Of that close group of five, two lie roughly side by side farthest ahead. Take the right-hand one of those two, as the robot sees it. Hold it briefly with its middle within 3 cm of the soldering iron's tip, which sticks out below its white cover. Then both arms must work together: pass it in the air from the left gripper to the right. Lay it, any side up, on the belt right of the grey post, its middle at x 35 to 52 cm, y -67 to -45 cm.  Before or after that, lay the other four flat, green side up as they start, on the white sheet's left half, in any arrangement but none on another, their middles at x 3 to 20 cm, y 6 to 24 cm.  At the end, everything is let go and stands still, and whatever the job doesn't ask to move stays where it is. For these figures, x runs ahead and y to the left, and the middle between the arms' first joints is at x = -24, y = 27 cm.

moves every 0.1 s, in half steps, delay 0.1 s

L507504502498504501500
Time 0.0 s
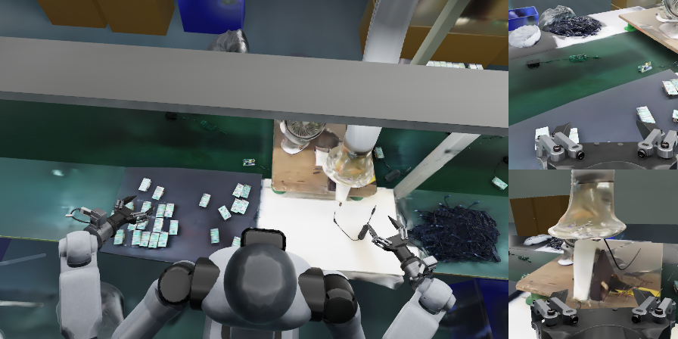C562 R620766338468525591595502532090e587767202 L401764354537557573589500455090e395733212

L515506503500508503500
L538518505498520507500e472452516
L559528508496530508500e456438529
L580542511493540511500
L594550512492548515500
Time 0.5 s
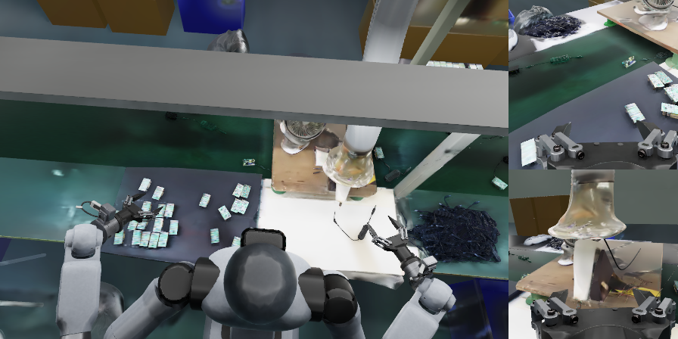C562 R620766338468525591595502532090e587767202 L410768356546560566580504440090e388726218

L601550514492552515494
L601548514493552514494
L598550514493552514493
L600550513492552515500
L598550514493552516495
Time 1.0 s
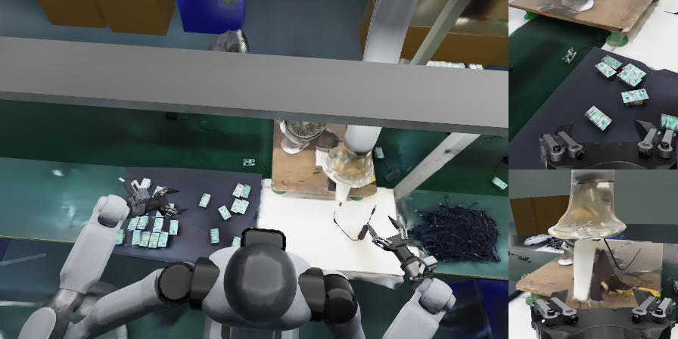C562 R620766338468525591595502532090e587767202 L436780360560571536544509410083e372719245

L598548514493552516500
L597548512492552515500
L598548514493552514500
L594550515493550516495
L594550515493552516495
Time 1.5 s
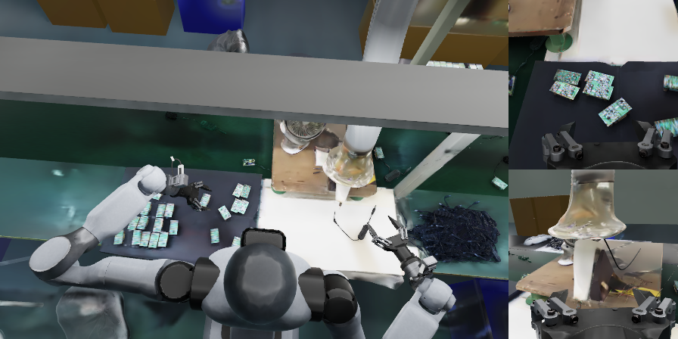C562 R620766338468525591595502532090e587767202 L463792364559581503496507400079e368713287

L580542514495544512495
L564538514495536512500
L539526509496522508500
L521514506498512504500
L507510502500506503500
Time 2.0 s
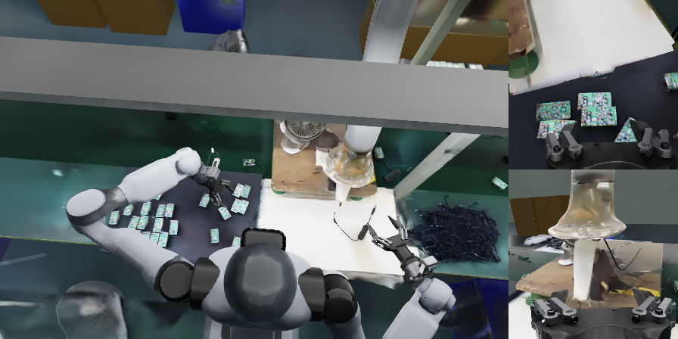C562 R620766338468525591595502532090e587767202 L480800367549586483465501407073e379711320

L507506499
L502504499
hold
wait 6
L506518500
L508534501
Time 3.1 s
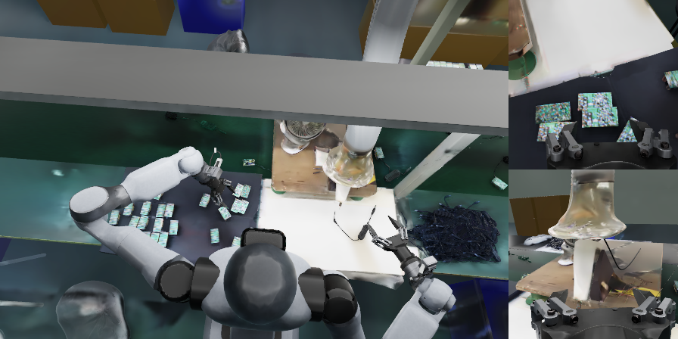C562 R620766338468525591595502532090e587767202 L481802367548586482463501407073e381711322

L509542498498498501500
L507542499
L510538497
L513534494
L515526493
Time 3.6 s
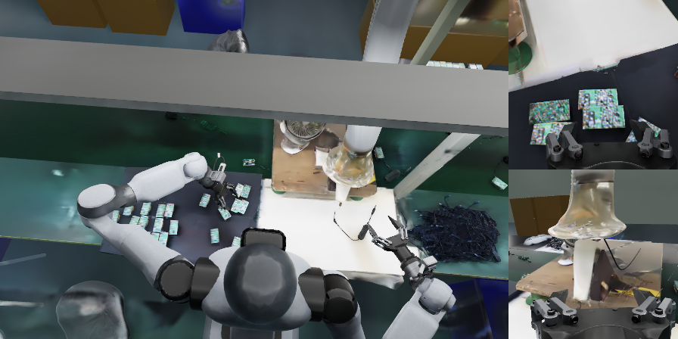C562 R620766338468525591595502532090e587767202 L484811367547586482464501407073e383714325

L512524492
L506516495
L503510497e508490509
L502504499498500501476e506488508
L500500500498500501476
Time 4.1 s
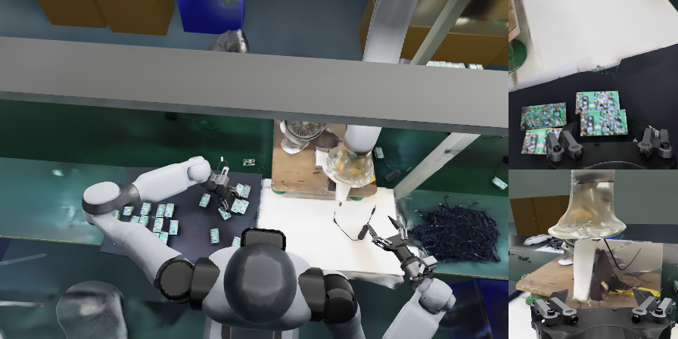C562 R620766338468525591595502532090e587767202 L486816366547586482463501407070e385715328

L500498500499498498484
L500498500499500498490
L500498500500500500490
L500498500500500500490
hold
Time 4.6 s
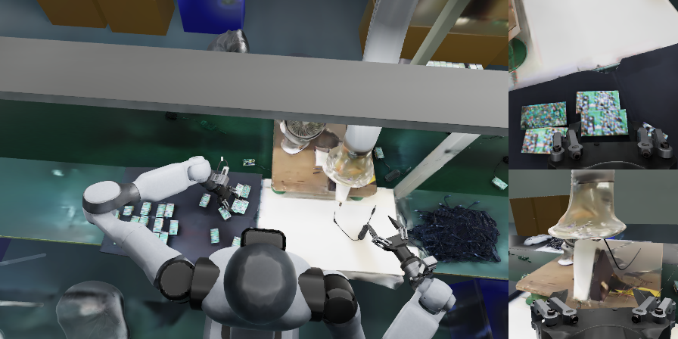C562 R620766338468525591595502532090e587767202 L486816366547586482464500407060e385714328

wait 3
L498478501
L498458501
L508436504
L515426503500498500490
L554450502502492499490
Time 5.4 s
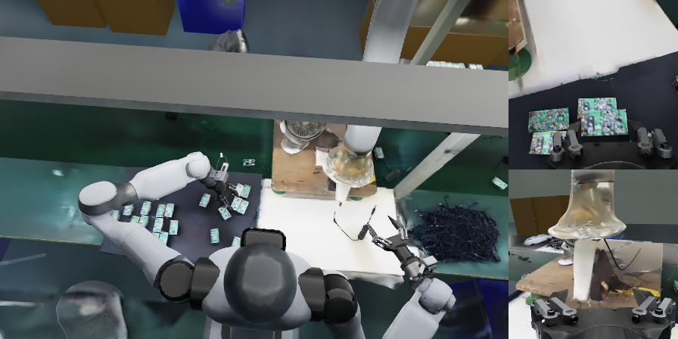C562 R620766338468525591595502532090e587767202 L487807366547586481464499407060e385712328

L587480500503488500490
L616500488500488500490
L633506490500486500490
L637508489500486500490
L638506490499486498490
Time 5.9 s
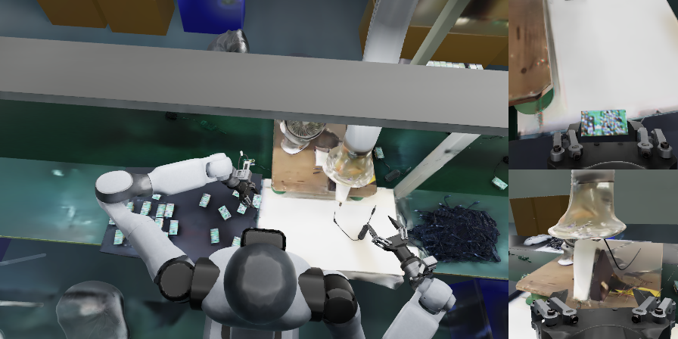C562 R620766338468525591595502532090e587767202 L512803367549586489477500403060e396713339

L630516492499486498490e598506566
L622524496500486500490e601500561
L577548498503490503490
L550564497
L524572498e544510518
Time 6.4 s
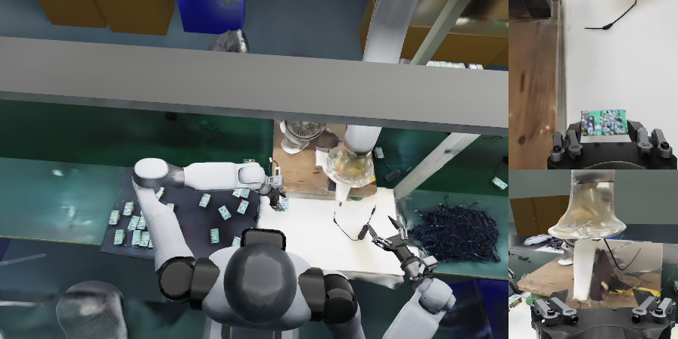C562 R620766338468525591595502532090e587767202 L541809365551586495488501401060e417718353

L514568498e541494518
L498550504
L498530501
L501514502e515484506
L500508500e512482505
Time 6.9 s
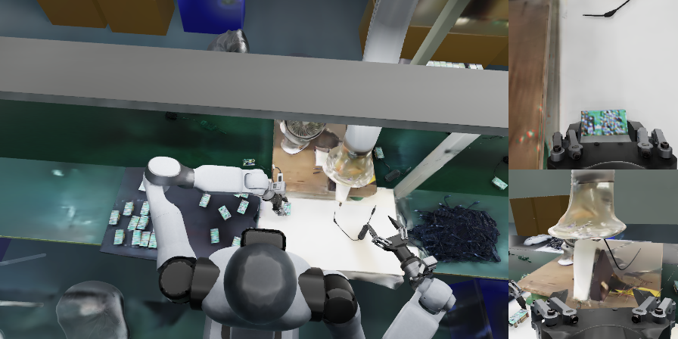C562 R620766338468525591595502532090e587767202 L544821365551586495489500401060e424719356

L495504504
L497502503
hold
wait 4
L500500500500500500514
L500500500500500500511
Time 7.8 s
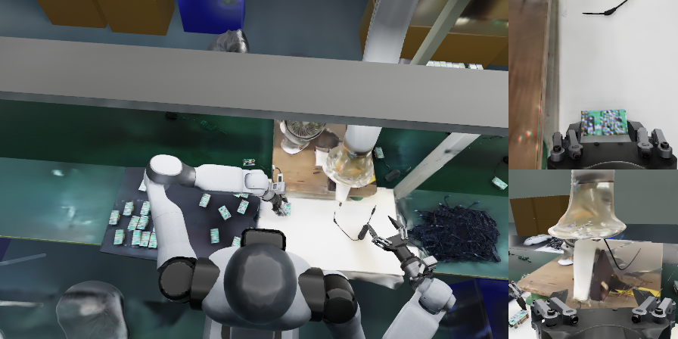C562 R620766338468525591595502532090e587767202 L544821365551586495489501401061e425717356

L500500500500500500508
hold
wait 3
L493482501
L486462502
L460440499499508498500e474424488
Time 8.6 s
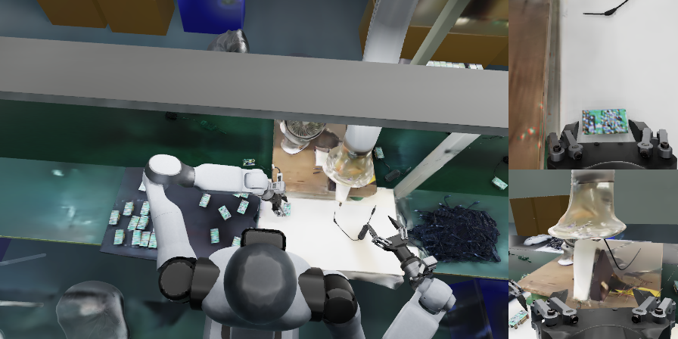C562 R620766338468525591595502532090e587767202 L543819365550586495489501401070e424715356

L439430496499516498500e462402480
L396448504503530503500
L376466495501544502500
L361482497500546503500
L364486500500546503500
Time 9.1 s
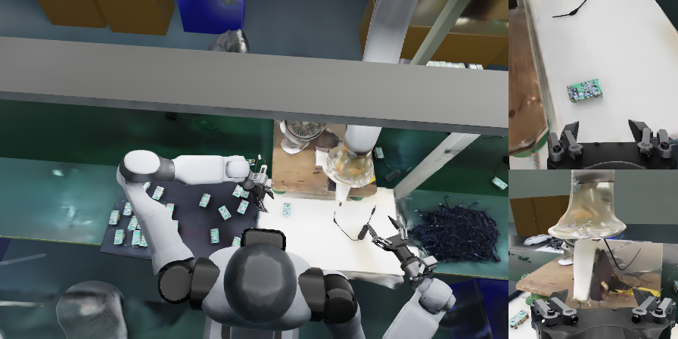C562 R620766338468525591595502532090e587767202 L521806363548586481462500408070e412698349

L364494500501546502494
L362500501501546502494
L362504498498546501490
L368506502500546500493e461516473
L389506502501538502493e468518477
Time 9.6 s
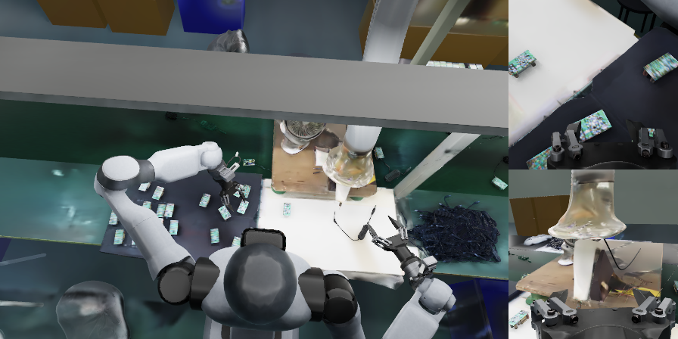C562 R620766338468525591595502532090e587767202 L485805362534586462424500434062e400694340

L415504499500528500500
L452500499500518500500
L473502502498508501500
L489502499
L496502498
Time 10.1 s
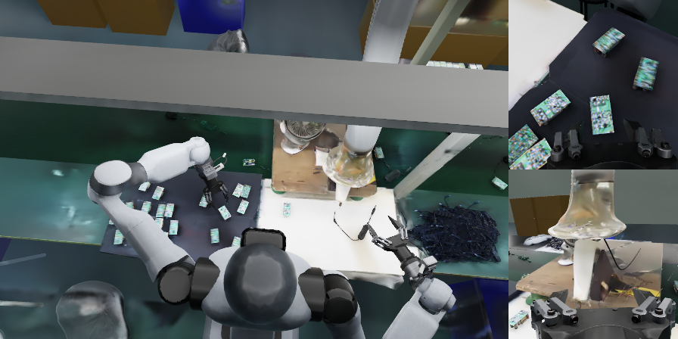C562 R620766338468525591595502532090e587767202 L470806362526586456413500450057e396696337

L499502496
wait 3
L508516488500492500500
L519530482500486500500
L515534477500492500500
L510532481
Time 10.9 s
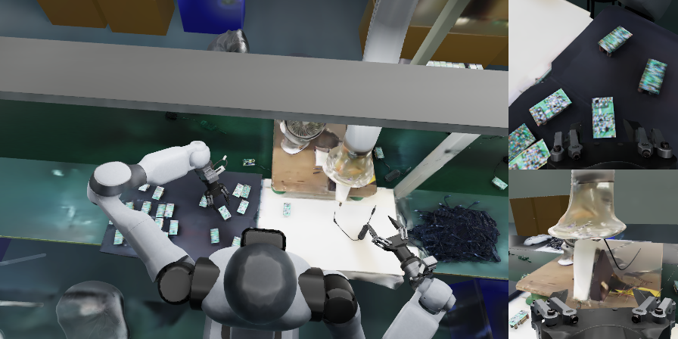C562 R620766338468525591595502532090e587767202 L472810360528586458416500445057e395698337

L508526485
L507524486
L506516492
L503510495
L502504499500500500465
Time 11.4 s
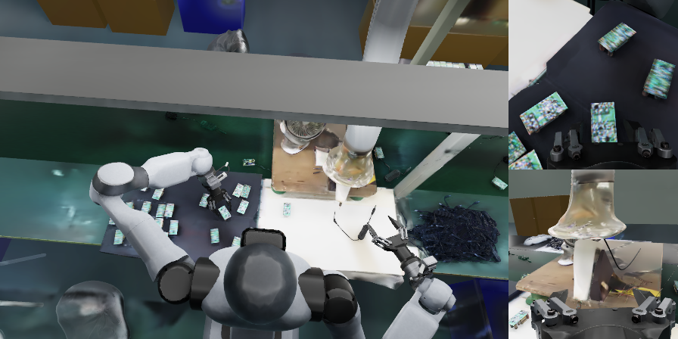C562 R620766338468525591595502532090e587767202 L473815357528586458416500445057e396700338

L502502499500500500465
L500502500500500500476
L500502500500500500489
L500502500500500500489
L501500502500500500489
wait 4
L498478501
L498456501
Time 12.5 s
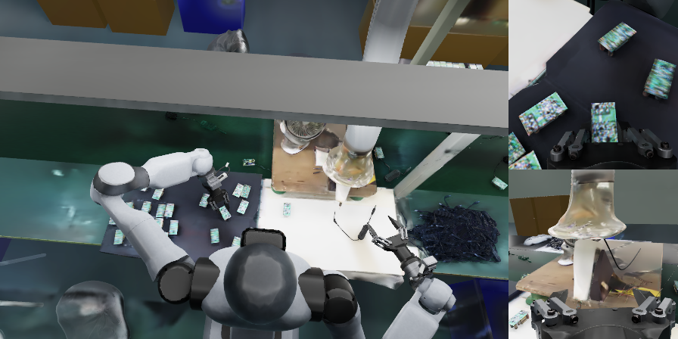C562 R620766338468525591595502532090e587767202 L473815356528586457416500445033e396700338

L510436502502496499490
L520424502502492499490
L559448492502482499490
L592478485502470499490
L618496469500464500490
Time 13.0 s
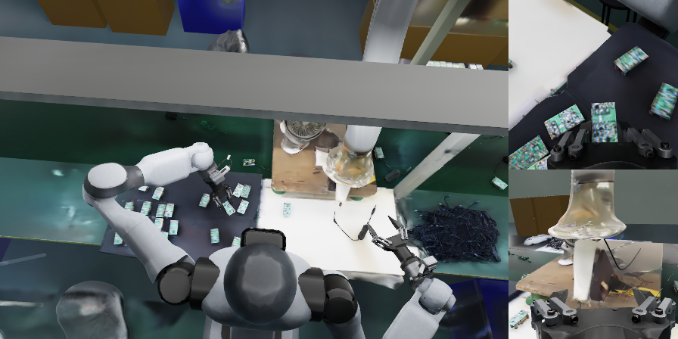C562 R620766338468525591595502532090e587767202 L481803357533586462424500435033e394695335

L631502466500458500490
L637504460499460498490
L635504459499460498490e539532540
L637502460499458498490e549540545
L637500458499458498490
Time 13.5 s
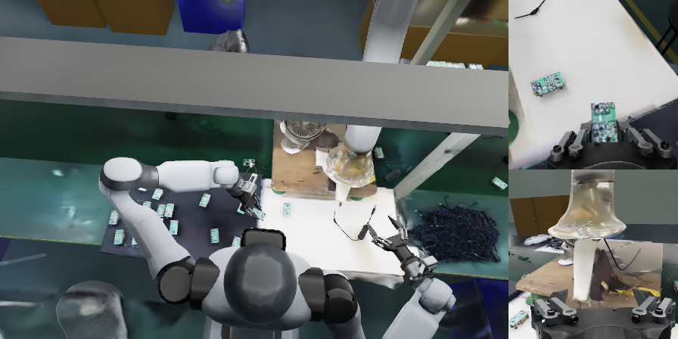C562 R620766338468525591595502532090e587767202 L515804351546587479458501409033e404698343

L630508461499462498490
L625514459499466498490
L590538471499476498490e586534543
L562554477497490497490e577514532
L521570498
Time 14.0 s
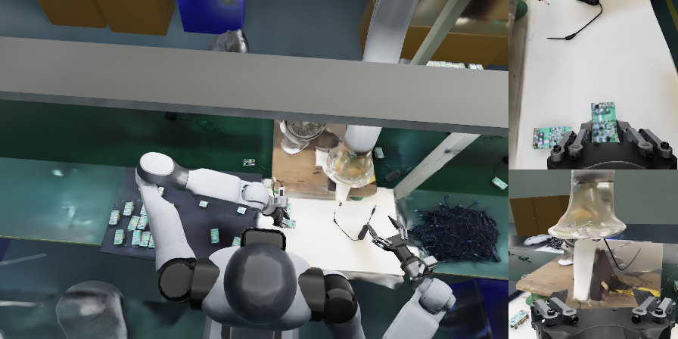C562 R620766338468525591595502532090e587767202 L544810344551586494488500401033e422710355

L512568498
L504548499e537492510
L503526500e537468510
L498510507
L495504504
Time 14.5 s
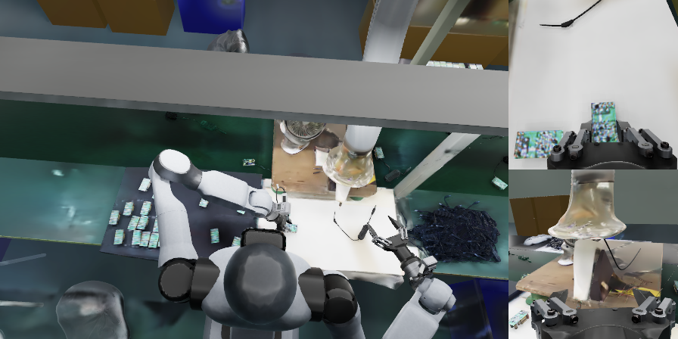C562 R620766338468525591595502532090e587767202 L547821343551586494489499401033e432711358

hold
hold
L498500501501500502514
L498500501501500502510
L500498500500500500507
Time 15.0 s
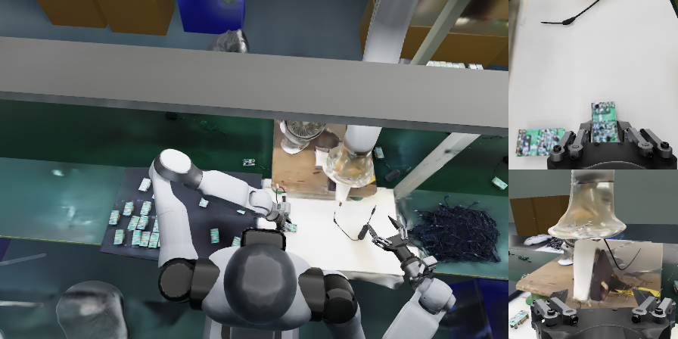C562 R620766338468525591595502532090e587767202 L547822344550586494489500401038e432710358

L500500497
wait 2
L493482501
L486466502
L472444513e478426487
L459432519502502499500e471406478
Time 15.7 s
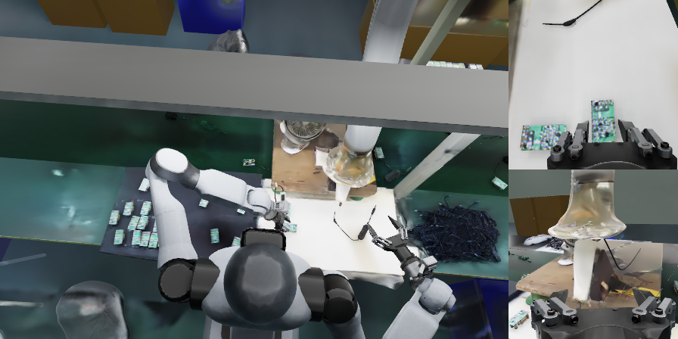C562 R620766338468525591595502532090e587767202 L545817344551586494489499401042e429706357

L428446548503508500500
L411464562501510502500
L399478582501508502500
L402480583503510500500
L398490586503508500509
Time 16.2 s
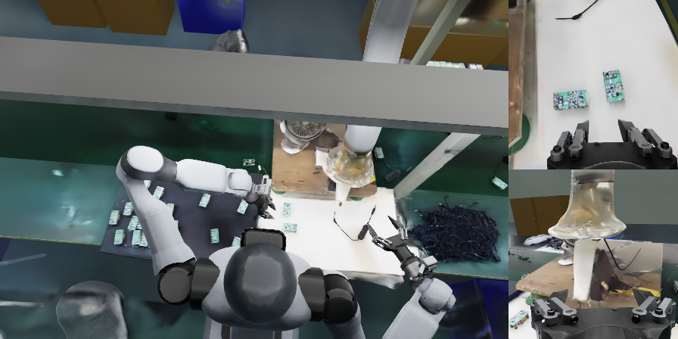C562 R620766338468525591595502532090e587767202 L525806356550586489480499402042e416690349

L398492584501508502509
L395500586501508502514
L398502586503510500510
L398506584501508502514
L399504582501508502510
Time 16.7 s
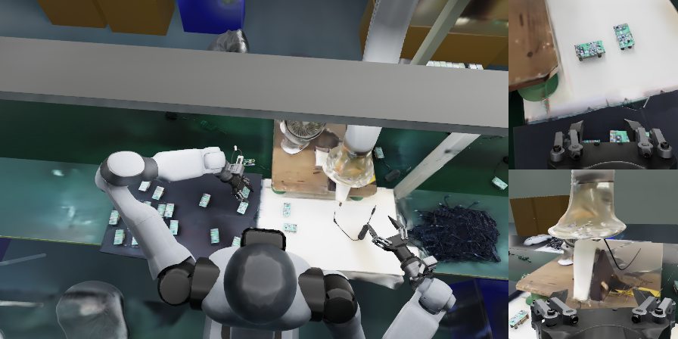C562 R620766338468525591595502532090e587767202 L499805375549586484469500405059e405688341

L419504568501506502511e482520494
L436506554501502502507e485522497
L466502531502502499505
L483500520
L495500507
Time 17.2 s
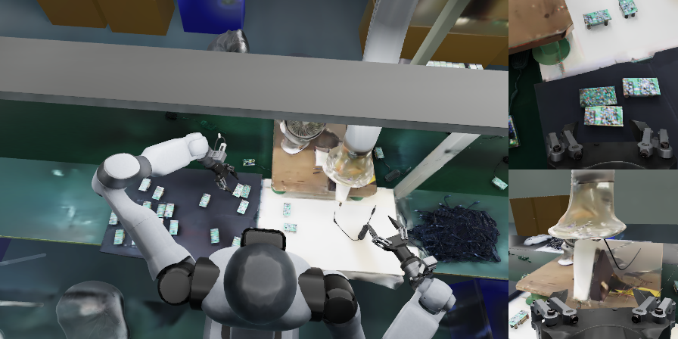C562 R620766338468525591595502532090e587767202 L484806387548586482465500406072e402691340

hold
hold
hold
L506514495500510500500
L514528488500520500500
L517534489498514501500
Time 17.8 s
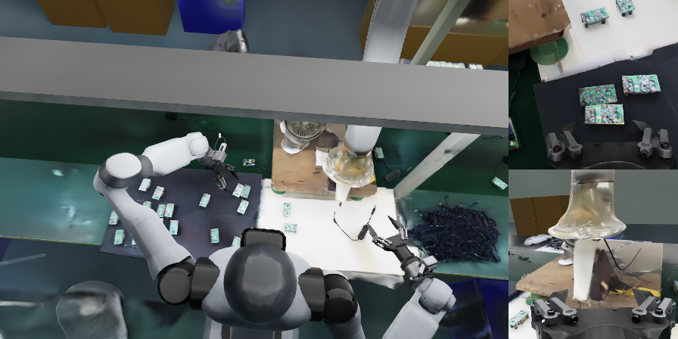C562 R620766338468525591595502532090e587767202 L484808387547586480460501408072e403692341

L516532494
L515528496
L513524494
L509516498
L506510498
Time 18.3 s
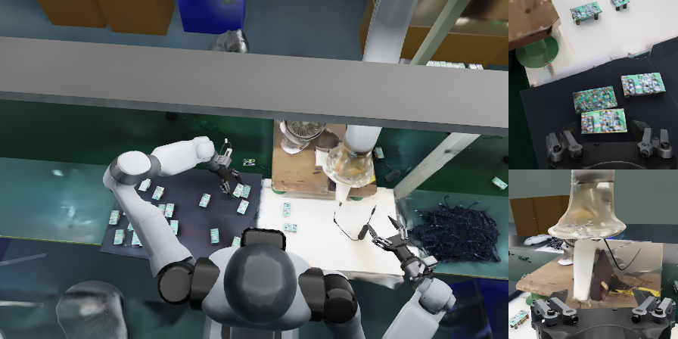C562 R620766338468525591595502532090e587767202 L487815385546586478457500410072e407695345

L504504502502498499478
L501502502502498499478
L500500500500500500484
L500500500500500500490
L500500500500500500490
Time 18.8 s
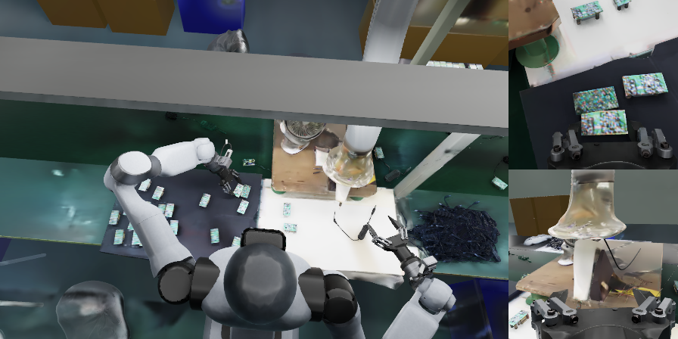C562 R620766338468525591595502532090e587767202 L488816385546586478457500410061e407695345

L502500499500500500490
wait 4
L498482501
L498464501
L504440502
L507426499500498500490
L534444487502492499490
L559472474502486499490
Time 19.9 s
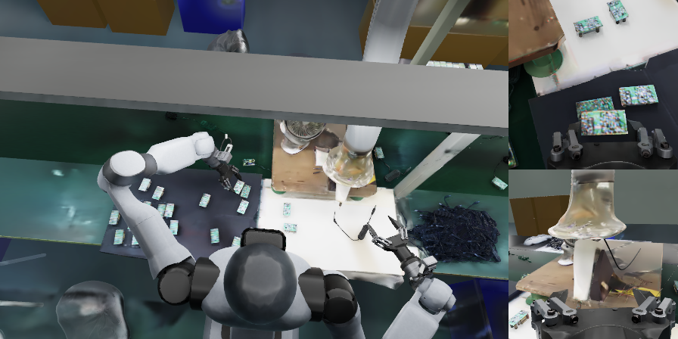C562 R620766338468525591595502532090e587767202 L489804385546586480459500409061e405691343

L588494449497482500490
L606502442500480500490
L615504434500480500490e520518520
L614506430497478500490e526528525
L606518439497482497490
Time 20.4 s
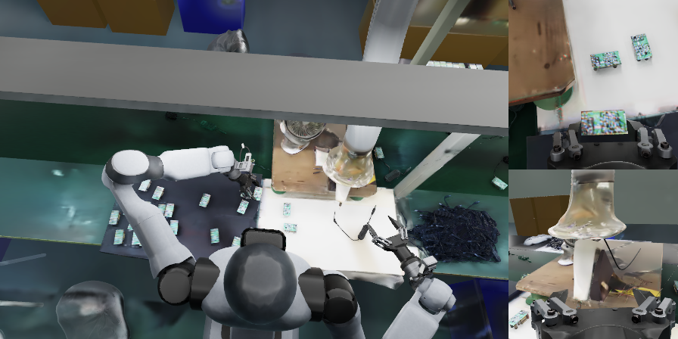C562 R620766338468525591595502532090e587767202 L513803375549587491479501402061e409690345

L591532447499486498490
L557550465497490500490
L536558477
L516562494e537524522
L510558499e534520518
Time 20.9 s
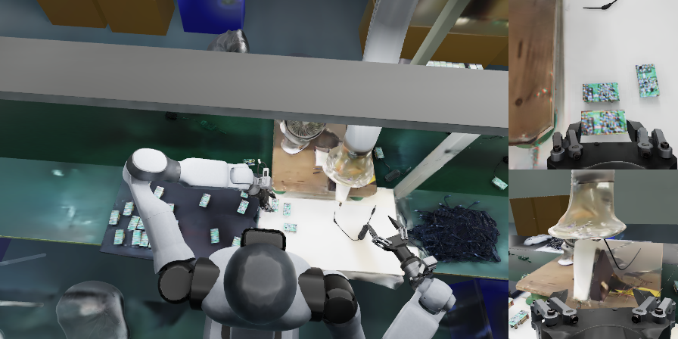C562 R620766338468525591595502532090e587767202 L530814366551586495489500401061e418699352

L501542502
L498526501
L498510501
L498506501
hold
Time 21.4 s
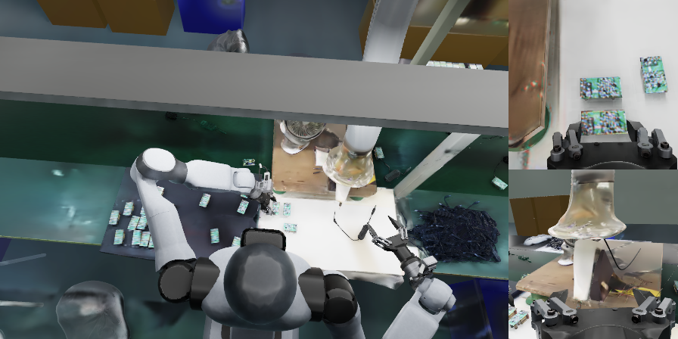C562 R620766338468525591595502532090e587767202 L531821366551586494489500401061e422702354

hold
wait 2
L498502501500500500514
L500500500500500500511
L500500500500500500508
hold
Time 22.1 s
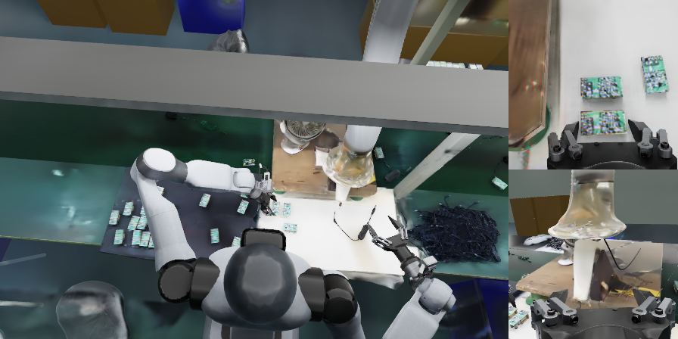C562 R620766338468525591595502532090e587767202 L531821366551586494489500401070e422702354

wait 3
L493484501
L487468500
L467442504500502500500
L452428502500504500500
L420438507503512500500
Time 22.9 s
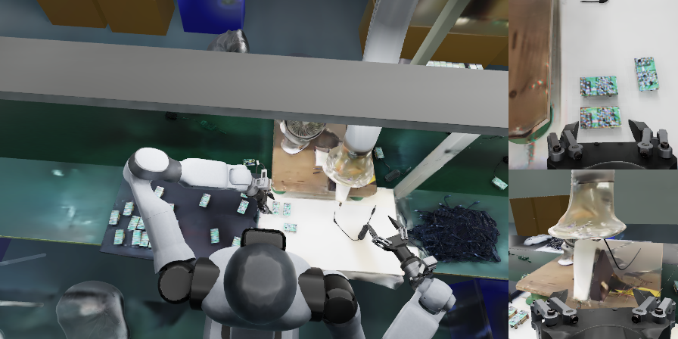C562 R620766338468525591595502532090e587767202 L526813366550586494488500401070e417697351

L396454501500520500500
L380476504500520500500
L380490507500522500500
L395502505498518501500
L412504511501512502500
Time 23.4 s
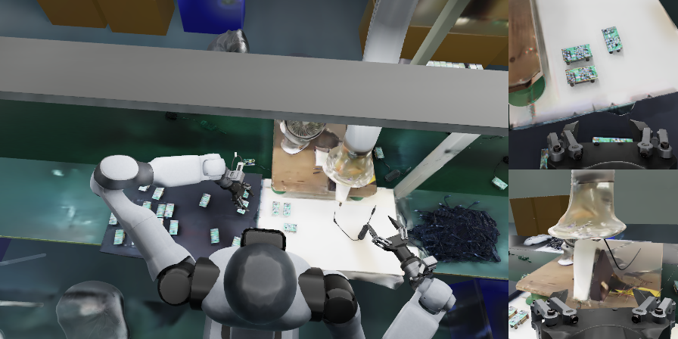C562 R620766338468525591595502532090e587767202 L500805366549586484469500405070e401689339

L443502504501508502500
L466500503500504500500
L487498500e488508492
L494500502
hold
